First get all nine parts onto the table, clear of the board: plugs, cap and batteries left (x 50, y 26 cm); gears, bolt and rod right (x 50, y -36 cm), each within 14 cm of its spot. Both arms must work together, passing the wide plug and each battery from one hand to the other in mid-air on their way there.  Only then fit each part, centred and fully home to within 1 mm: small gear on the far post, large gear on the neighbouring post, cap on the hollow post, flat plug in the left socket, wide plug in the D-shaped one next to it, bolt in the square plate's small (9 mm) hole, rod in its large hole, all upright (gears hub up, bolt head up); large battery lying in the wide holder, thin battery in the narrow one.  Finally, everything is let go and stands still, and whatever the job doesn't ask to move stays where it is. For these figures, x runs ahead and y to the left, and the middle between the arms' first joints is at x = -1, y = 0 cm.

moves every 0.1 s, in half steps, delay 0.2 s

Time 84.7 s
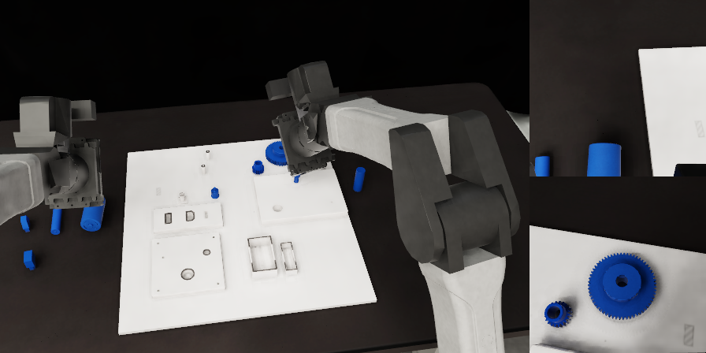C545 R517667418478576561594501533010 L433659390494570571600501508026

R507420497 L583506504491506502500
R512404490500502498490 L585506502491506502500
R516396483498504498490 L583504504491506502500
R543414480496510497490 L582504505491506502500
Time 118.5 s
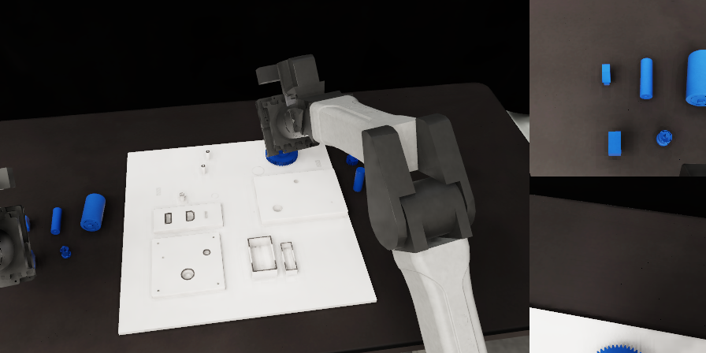C545 R511670437476567571595500532046 L414661359480569569597502526029

R499496504500500500467
R501496504500502500470
R501496504500502500470
R502496502500500500470
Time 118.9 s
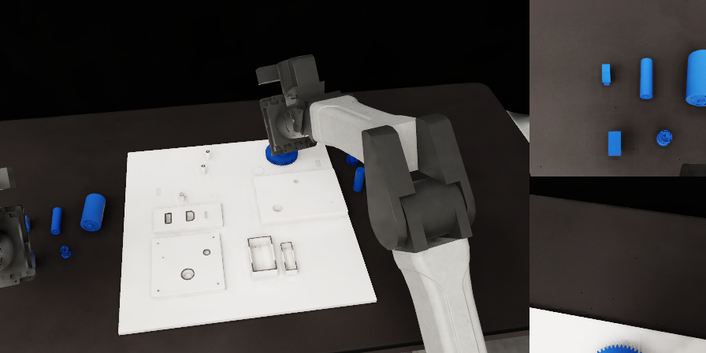C545 R511670437476566571595500532030 L414661359480569569597502526029

R501496504
R502496502
R500490502
R500484502
R500468502
R502458500
R501422496498502500490
R500390490
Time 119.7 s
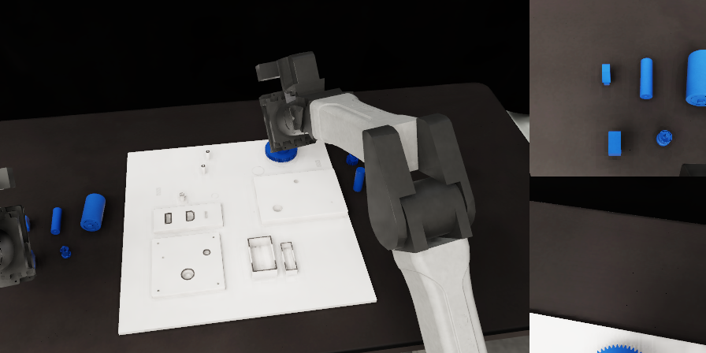C545 R511668438476565572595500532030 L414661359480569569597502526029

R530382479496510499490
R561390467496516499490
R590434454492520499490
R609476453491524496490
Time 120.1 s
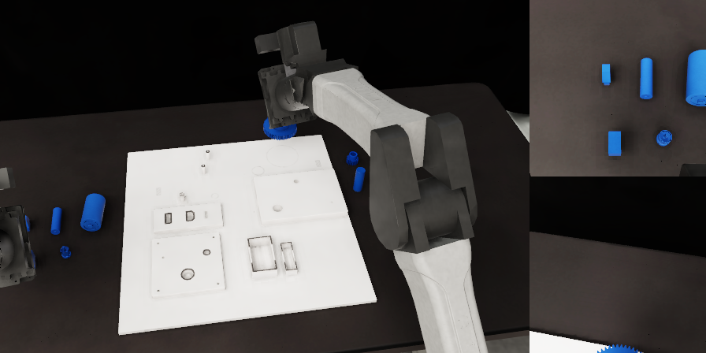C545 R510656440475564573595500532030 L414661359480569569597502526029

R611520452487524495490
R604542455487524495490
R593538461491522496490
R587516470498520498490
